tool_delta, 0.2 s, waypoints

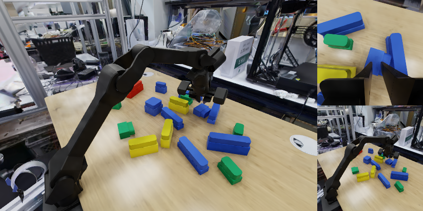R 175 343 544, 25 88 40, 85 0 -53, 16. Camera 414, -2 55 84, 100 4 0

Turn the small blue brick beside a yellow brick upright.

R495500521500500501502
